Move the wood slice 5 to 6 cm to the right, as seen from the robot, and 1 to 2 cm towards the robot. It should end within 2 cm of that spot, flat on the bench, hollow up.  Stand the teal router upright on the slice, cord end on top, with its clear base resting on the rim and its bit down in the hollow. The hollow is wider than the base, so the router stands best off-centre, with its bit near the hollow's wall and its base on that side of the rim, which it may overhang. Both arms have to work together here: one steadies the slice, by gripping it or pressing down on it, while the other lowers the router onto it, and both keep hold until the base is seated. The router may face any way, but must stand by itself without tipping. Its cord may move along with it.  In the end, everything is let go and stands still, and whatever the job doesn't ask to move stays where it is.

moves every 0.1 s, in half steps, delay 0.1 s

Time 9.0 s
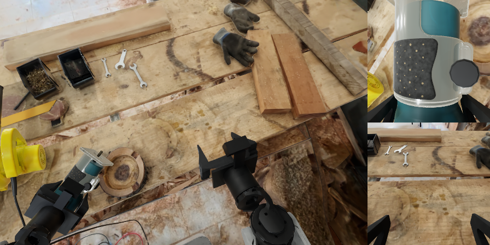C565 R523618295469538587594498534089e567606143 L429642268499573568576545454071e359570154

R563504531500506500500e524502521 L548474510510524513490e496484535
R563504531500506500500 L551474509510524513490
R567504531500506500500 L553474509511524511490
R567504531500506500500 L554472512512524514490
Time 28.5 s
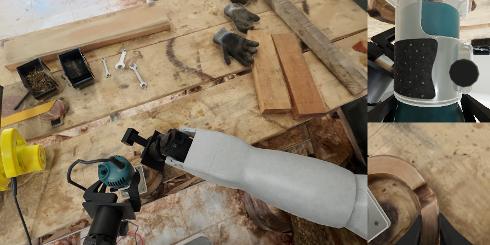C565 R469658296450585516533502594019e591583243 L461630275502542591400501502071e374585164

L504512495
L503512493
L503514493
L502512494
L502512494
L502510494
L502510494
L502510494
R501500503500500500527 L502508494496500498520
R499500502500500500526 L502508494496500498520
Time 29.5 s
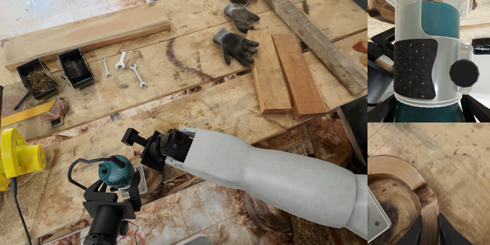C565 R469658296450585516533502594021e591583243 L461630276503542591400501502072e374584164

R500500500500500500523 L502508494496502498518
R497496492497498501505 L496512494
R496498494 L492514494
R498498495 L493514495
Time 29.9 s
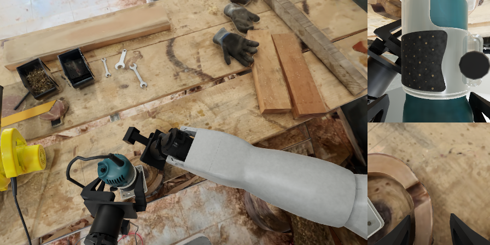C565 R470659298450585517533501594043e591583243 L463629276504541591400502504090e374585164

R498498495 L493510495
R503494497 L496508494497490501500
R506488496 L495506491497482501500
R513478495 L499502487497472501500
R519472495 L512500481498470499500
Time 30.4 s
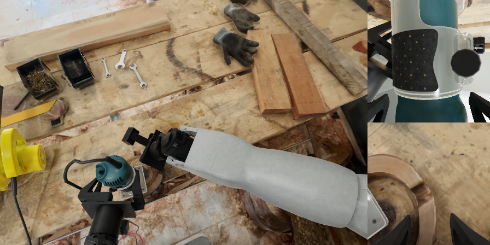C565 R470657297450585516533501595043e593582243 L460629275493542591400500493090e377587165

R526466496 L519492471501466498500
R529466493e535466510 L523488462501466498500
R530464491e537460511 L528482449499472497500
R530460496 L532480446499480497500e532522501
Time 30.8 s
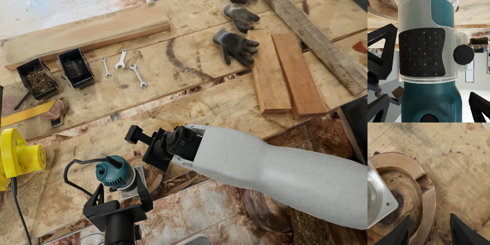C565 R475651293450585514532503595043e598577244 L463626269473542587405501470090e385593165

R521462507 L523484457498488499500e518512503
R515472504 L516484468500494500500
R513482499 L509486473
R511484496e514474513 L507488475499494502500
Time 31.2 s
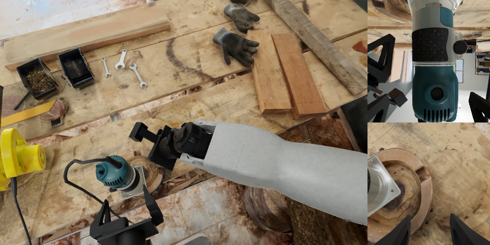C565 R478645294450585516533502595043e603573245 L467622262469541585407502465090e388596165

R510486498e513472514 L507494475
R509482508 L507496479
R507480514 L508496482
R505486504 L505496483
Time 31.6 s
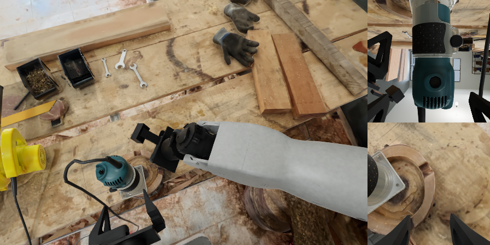C565 R479643294450585516533502594043e604569246 L468620259467542585407502463090e389597164

R505490498 L505498483500496500500
R506492501e508478512 L505498483e512512481
R506494501e506476516 L504500485e512512481
R503490508 L504504486
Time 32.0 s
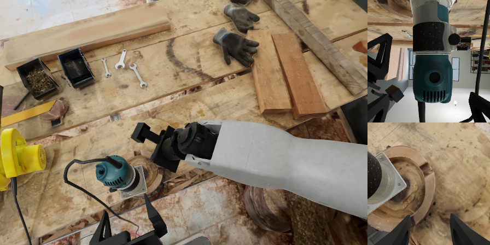C565 R481643291450586514532503595043e605568247 L469620256466542584408502462090e390598163

R499488513 L498502495
R498494506
hold
hold
